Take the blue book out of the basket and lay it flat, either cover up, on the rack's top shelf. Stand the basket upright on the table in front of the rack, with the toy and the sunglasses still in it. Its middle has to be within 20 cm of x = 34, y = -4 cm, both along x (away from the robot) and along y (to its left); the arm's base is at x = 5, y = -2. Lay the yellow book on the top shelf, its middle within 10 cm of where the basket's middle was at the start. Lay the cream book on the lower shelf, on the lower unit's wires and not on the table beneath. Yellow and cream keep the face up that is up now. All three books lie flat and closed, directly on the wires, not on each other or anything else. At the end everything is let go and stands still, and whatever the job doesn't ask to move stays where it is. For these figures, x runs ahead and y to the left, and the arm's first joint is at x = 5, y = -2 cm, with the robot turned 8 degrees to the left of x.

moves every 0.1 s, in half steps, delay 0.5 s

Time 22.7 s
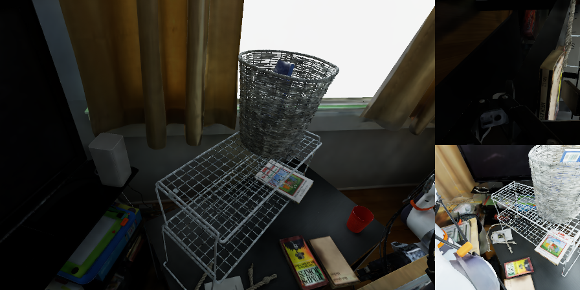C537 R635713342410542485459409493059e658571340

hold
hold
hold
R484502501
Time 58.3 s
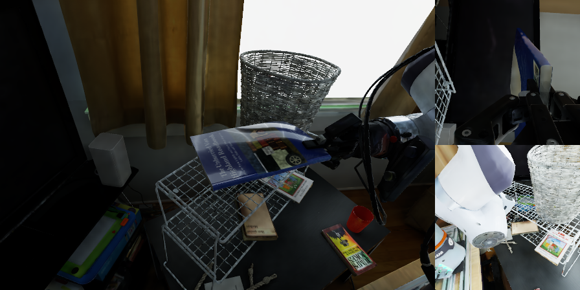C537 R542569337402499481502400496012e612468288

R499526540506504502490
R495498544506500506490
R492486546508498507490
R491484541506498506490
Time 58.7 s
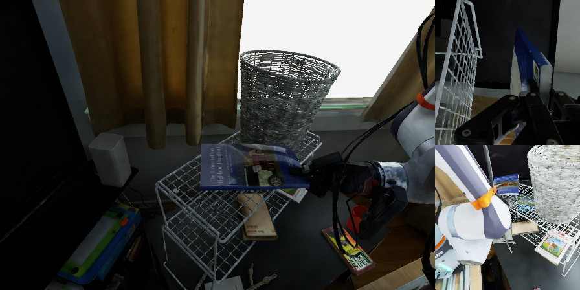C537 R542590342401501511498400493012e605471308

R493490534506498504490
R496496522
R501500510
R504502502
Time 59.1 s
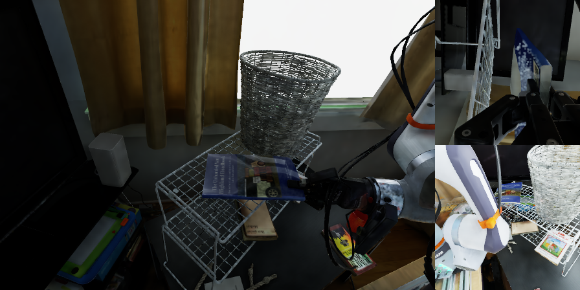C537 R543595343401502514497400493012e602475318

R504502500
hold
hold
R502496500
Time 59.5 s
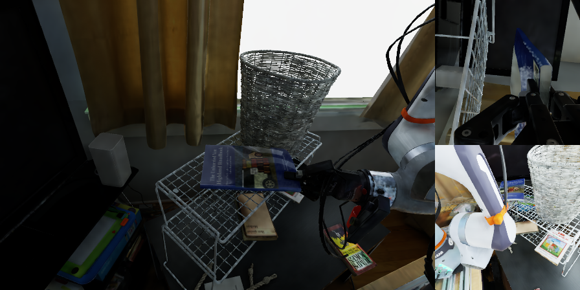C537 R542594347401500512499401490012e601476319

R500496498
R500496498
R498496498
R498496498
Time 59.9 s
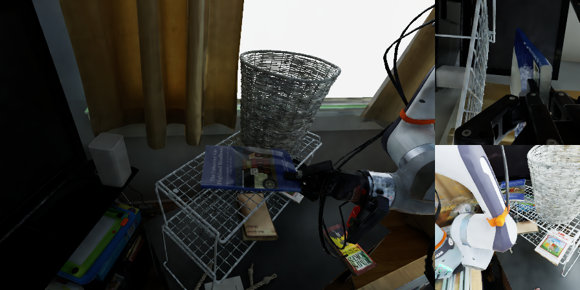C537 R542594347401500513499400491012e601476320

R500496498
R500496498
R500496498
R500496498
R500496498
R500496498
R500496498
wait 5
R502504500
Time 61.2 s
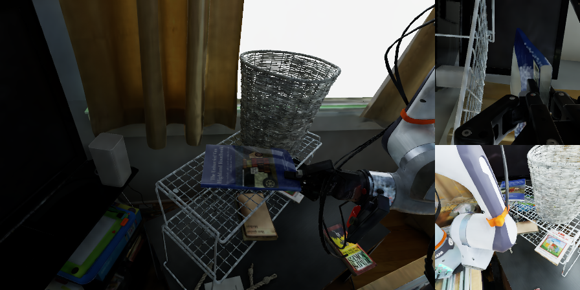C537 R542594347401499513499400491012e601476320

R496538504
R492572505500504498490
R487596507
R485610507
R488604505
R492592505
R494568506
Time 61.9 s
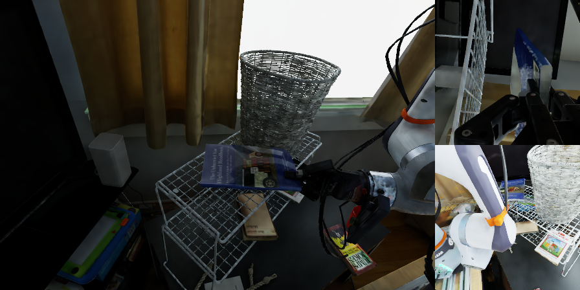C537 R542594347401500514499400491012e600478322

R496546506
R496530506504500504538
R496518506506502502538
R496516504506502502537
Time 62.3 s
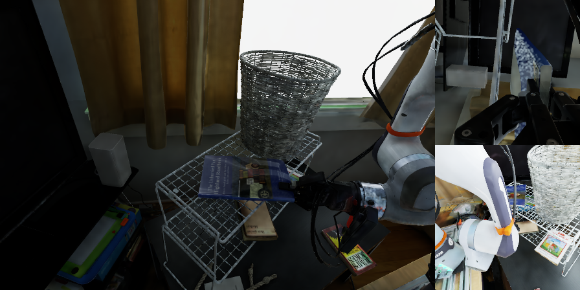C537 R541606347401502515497400493012e596485332

R498518502504500500529
R535518493502500500520
R571514488500500500512
R596486500501490492508
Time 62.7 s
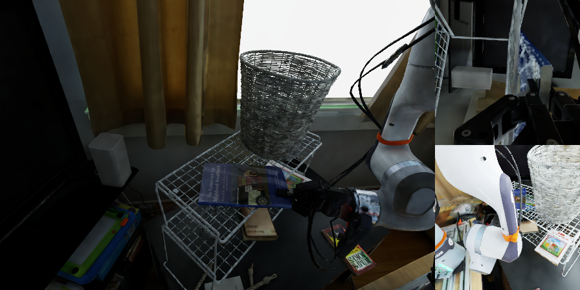C537 R541609348401500515498400492021e595491338

R611456515501480486505
R591410547502466474500
R563372571503454466500
R541344588505446458500
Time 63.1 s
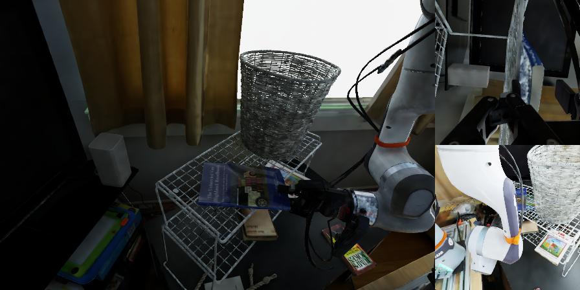C537 R542611348401499515499400490050e596492340

R531328591508444452500
R535332585510450449500
R546344578512458445500
R561360569512468445500
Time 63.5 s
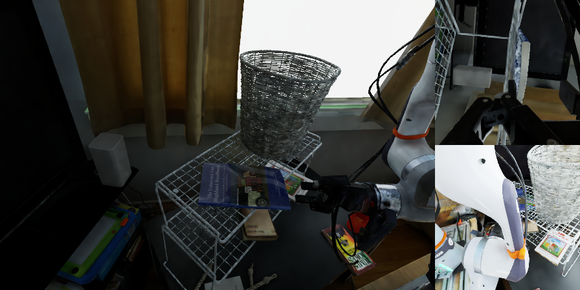C537 R558606352400505504494401489055e602486333

R569374566514474445500
R579384562517482443500
R585386563521486441500
R585386569523488440500
